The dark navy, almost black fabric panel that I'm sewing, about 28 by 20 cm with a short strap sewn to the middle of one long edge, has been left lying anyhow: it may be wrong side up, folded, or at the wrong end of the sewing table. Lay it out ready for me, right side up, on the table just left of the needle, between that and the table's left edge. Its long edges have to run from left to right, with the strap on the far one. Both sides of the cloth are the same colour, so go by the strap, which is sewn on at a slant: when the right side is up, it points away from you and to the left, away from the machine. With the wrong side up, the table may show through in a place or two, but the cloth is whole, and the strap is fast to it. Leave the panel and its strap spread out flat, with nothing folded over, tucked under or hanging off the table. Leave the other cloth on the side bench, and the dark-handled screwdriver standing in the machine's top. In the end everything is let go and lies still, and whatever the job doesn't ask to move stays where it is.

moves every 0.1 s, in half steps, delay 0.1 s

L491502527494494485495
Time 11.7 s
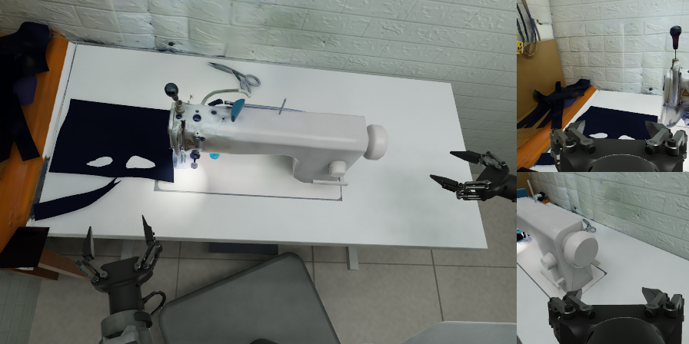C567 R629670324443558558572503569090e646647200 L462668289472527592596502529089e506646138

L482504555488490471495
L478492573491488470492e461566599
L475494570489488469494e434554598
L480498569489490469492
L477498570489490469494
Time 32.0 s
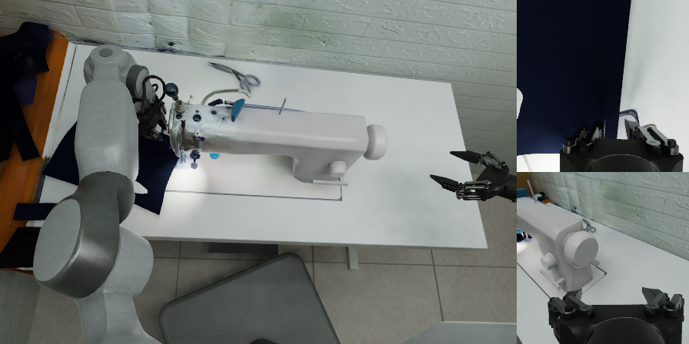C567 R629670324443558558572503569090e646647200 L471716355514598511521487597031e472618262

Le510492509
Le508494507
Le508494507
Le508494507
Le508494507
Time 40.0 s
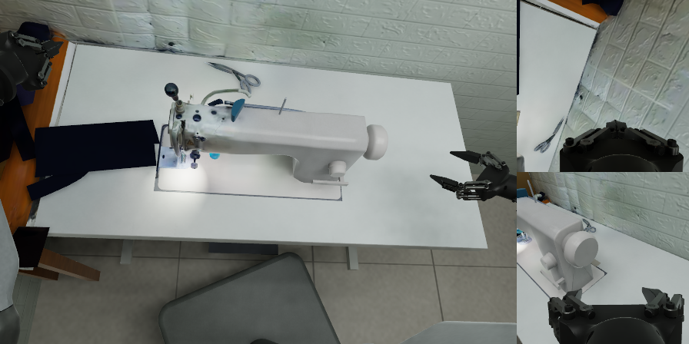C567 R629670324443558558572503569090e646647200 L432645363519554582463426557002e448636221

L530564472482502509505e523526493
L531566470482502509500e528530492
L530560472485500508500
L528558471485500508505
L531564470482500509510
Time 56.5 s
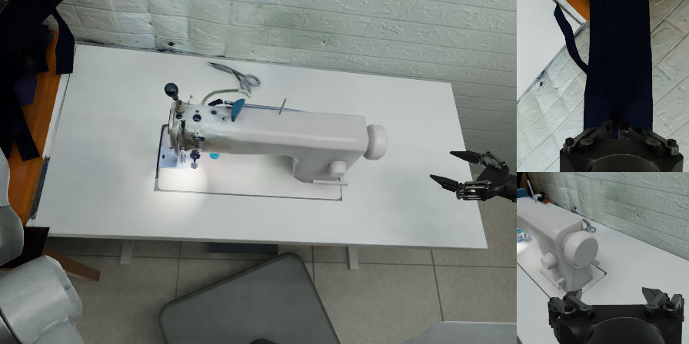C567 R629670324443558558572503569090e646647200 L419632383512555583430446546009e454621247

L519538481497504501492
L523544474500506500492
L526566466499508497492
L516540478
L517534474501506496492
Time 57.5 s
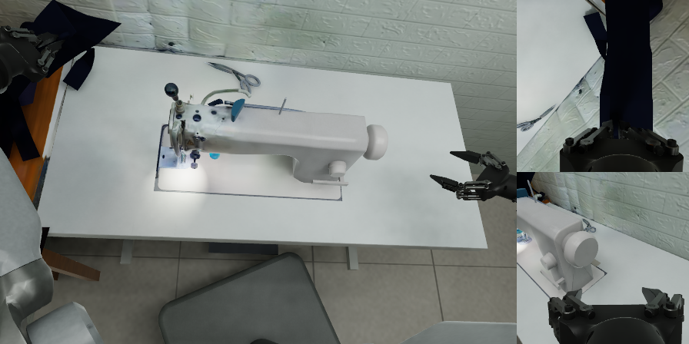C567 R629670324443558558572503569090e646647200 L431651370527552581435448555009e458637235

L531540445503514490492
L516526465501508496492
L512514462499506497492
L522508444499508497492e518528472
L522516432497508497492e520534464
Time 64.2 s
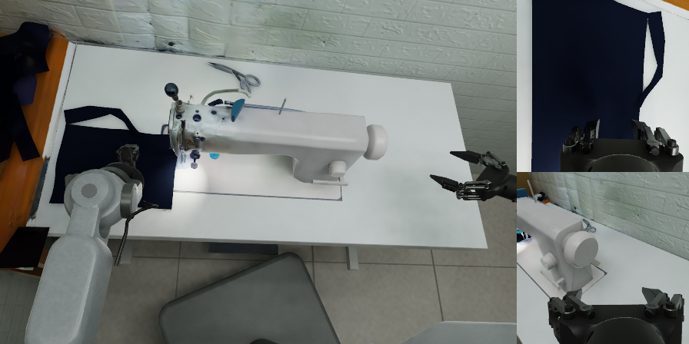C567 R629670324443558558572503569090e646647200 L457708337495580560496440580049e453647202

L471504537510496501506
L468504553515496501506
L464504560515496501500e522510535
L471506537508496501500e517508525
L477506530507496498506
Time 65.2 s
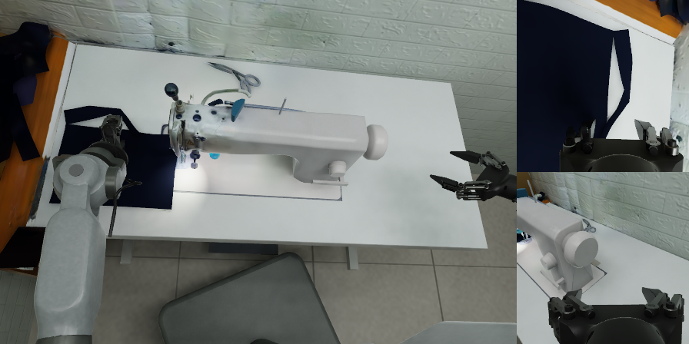C567 R629670324443558558572503569090e646647200 L446709356492569572493428569060e458648212

L492504512504500501500
L489498513
L492502512502500501500
L493500515504498499500
L495502509
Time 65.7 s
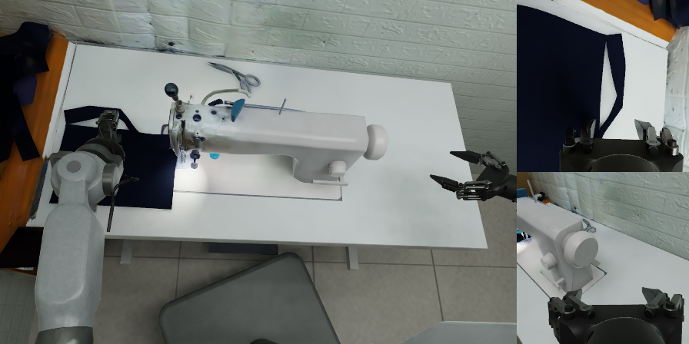C567 R629670324443558558572503569090e646647200 L444709359492567574493426566060e458647214

L497502501
hold
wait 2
L469500511498490499500
L440502522494480500500
L433500524494478500500
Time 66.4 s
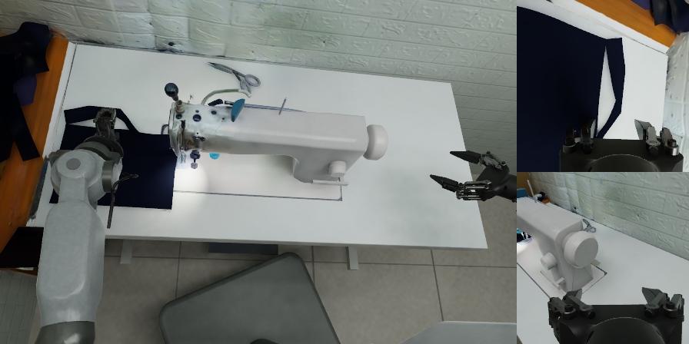C567 R629670324443558558572503569090e646647200 L438710361487568572488427567060e459647218

L436502523494476498500
L430508521492474498500
L436506521494478498500
L457510515496486499500
L476518509498492499500
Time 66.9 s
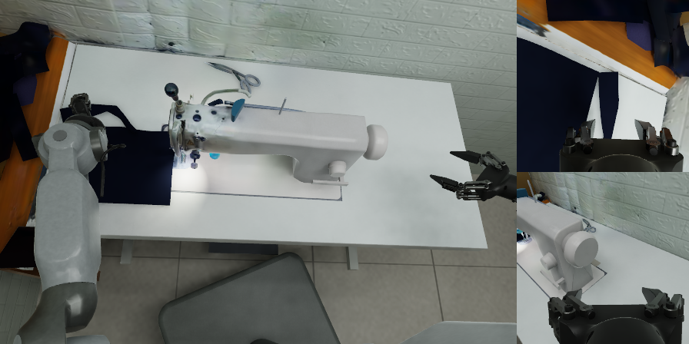C567 R629670324443558558572503569090e646647200 L424710367475571566475430567060e461643230

L487518506
L489514507500496500500
L489506513
L491506514
L488500511501500503500
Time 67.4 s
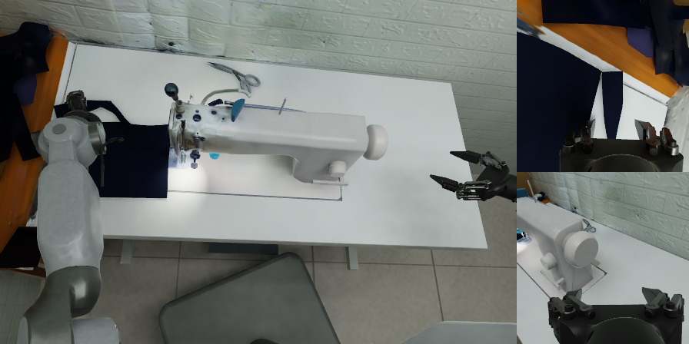C567 R629670324443558558572503569090e646647200 L421712370473571565473429565060e463641235

L487496508503500503500
L485490508506500502500
L482482509508500502500
L478478510510496503500
L476476515509494505500
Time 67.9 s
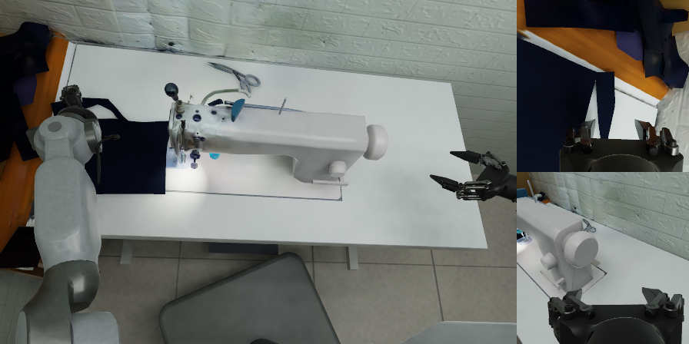C567 R629670324443558558572503569090e646647200 L416708373470566569475425560060e463639237

L486482523509494505500
L493488527510494503500
L497496522506496502500
L495500509
L496502507502498501500
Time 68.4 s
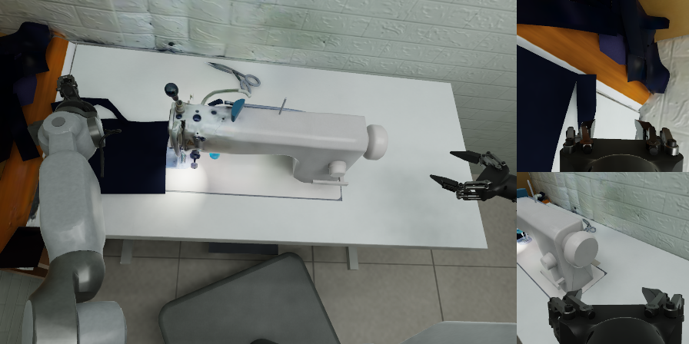C567 R629670324443558558572503569090e646647200 L415705378467561572475421555060e465638240

L498506512504498501500
L500508513504498501500
L500508513504498501500
L498508512503496503500
L499506508
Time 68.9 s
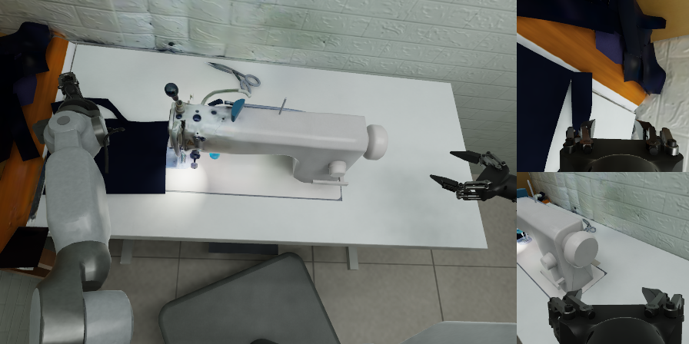C567 R629670324443558558572503569090e646647200 L415706381464557573475418552060e466636243

L501504503e494492504
hold
L494500498
L496500499
L496500499
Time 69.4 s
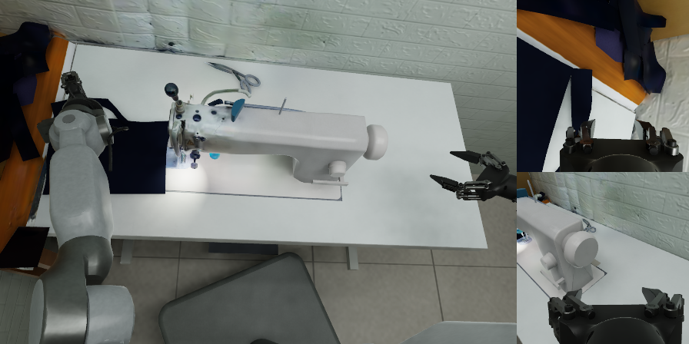C567 R629670324443558558572503569090e646647200 L415707382463557573475418552060e466635245

hold
hold
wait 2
L497512478487500494486
L496522454473500487486
L497510472482500492490
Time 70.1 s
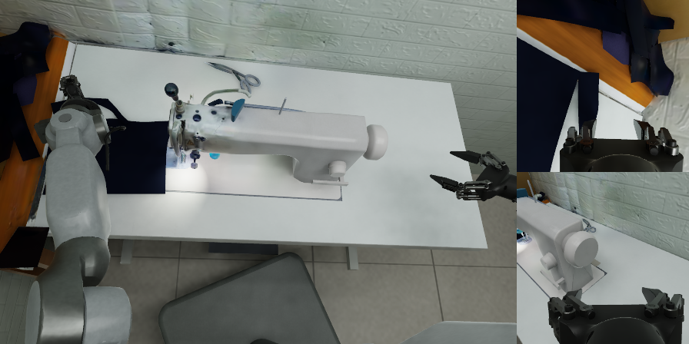C567 R629670324443558558572503569090e646647200 L414710376466567566471426560049e465635244

L502504480485500493483
L506514470480500489485
L497512472482500490490
L497506484489500494500
L499510491494500498500
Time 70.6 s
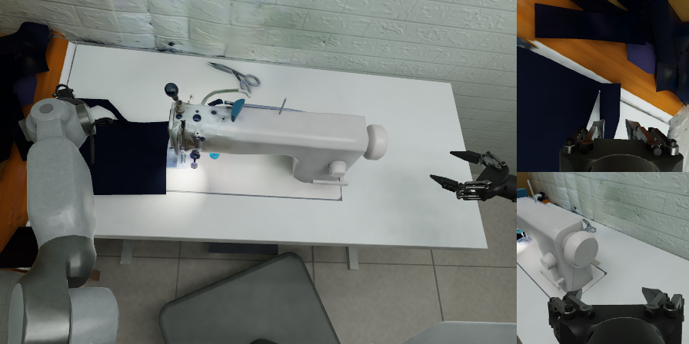C567 R629670324443558558572503569090e646647200 L414713370471577557466436569033e462632244

L501518492494500498500
L504514495
L504510501498502499495
L503512505500502500495
L500510506
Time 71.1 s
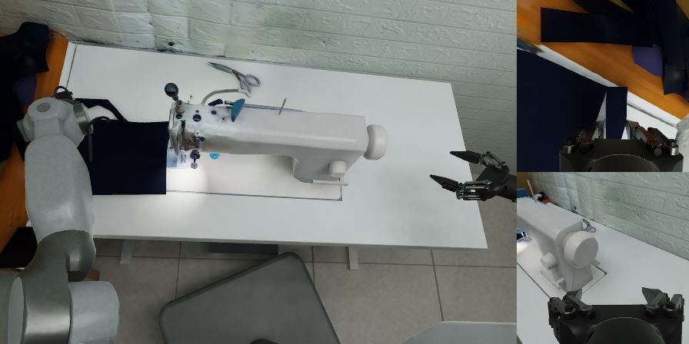C567 R629670324443558558572503569090e646647200 L413715370472578555466438570029e463631247

L499506508
L499506510
L498506508
L499506502
L501506498
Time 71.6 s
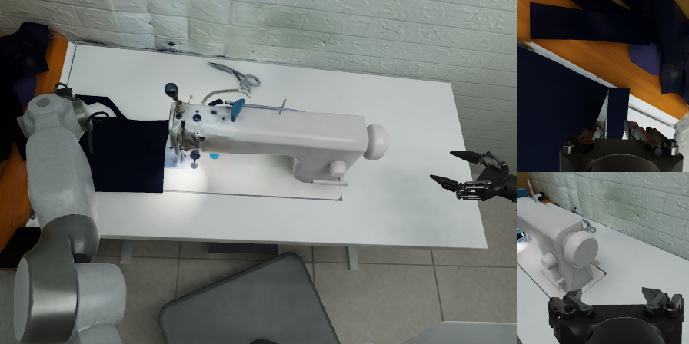C567 R629670324443558558572503569090e646647200 L412716372471578556466438570028e465627251

L503506499
L505506497
L505506497
L505504497
L503504497
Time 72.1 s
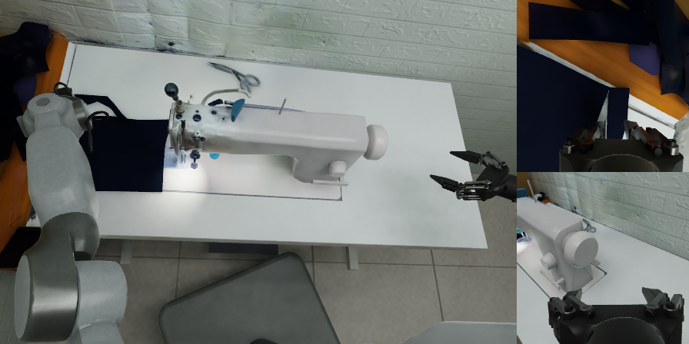C567 R629670324443558558572503569090e646647200 L412716373472578556466438570028e465627252

L503504497
L501504498
L501504498
L499504497
L499504497
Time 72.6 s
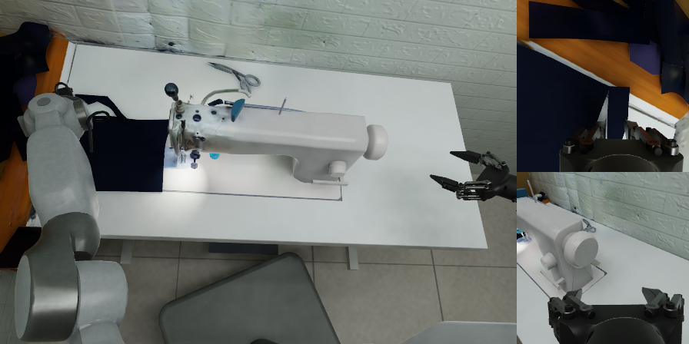C567 R629670324443558558572503569090e646647200 L413716373472578556466438570027e465627252

hold
hold
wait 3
L502506494498500499491
L502510492498500499491
L502512492500500500487
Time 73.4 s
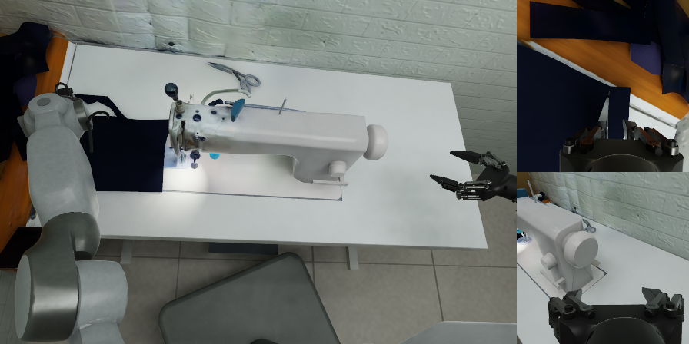C567 R629670324443558558572503569090e646647200 L413716372472579555466438571020e465627252

L502512492500500500491
L502510494500500500484
L501506496500500500488
L501504498500500500492
L501504498500500500492
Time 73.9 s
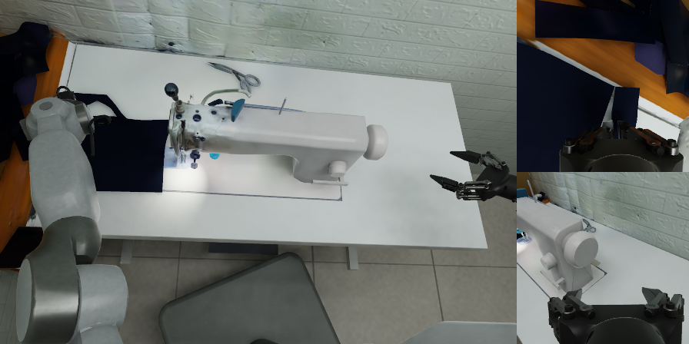C567 R629670324443558558572503569090e646647200 L413717372472578556466438570009e465628251

L499504497498498499492
L499504497
L501504498
L501504496
L501504496
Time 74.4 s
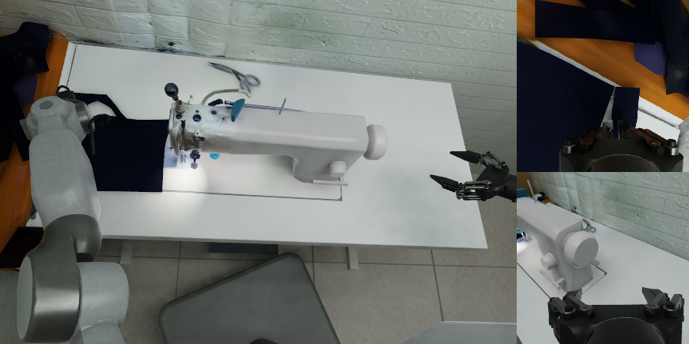C567 R629670324443558558572503569090e646647200 L413717372471578555465438570009e465627251

L501504498
L501504498
L499502496
L501502496
L501502498
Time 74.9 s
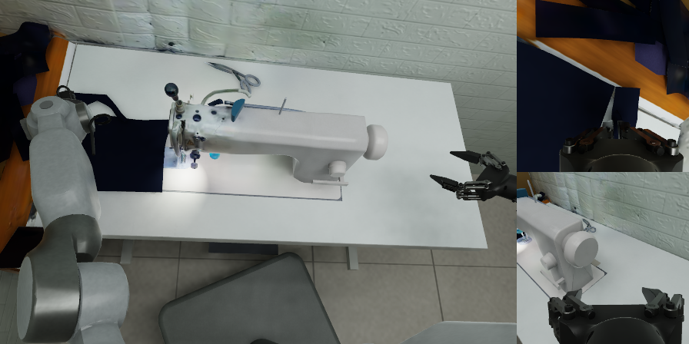C567 R629670324443558558572503569090e646647200 L413717372471579555466438571009e465627251

hold
hold
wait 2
L511498480487500494492
L521496461473500487492
L523496455473500487492
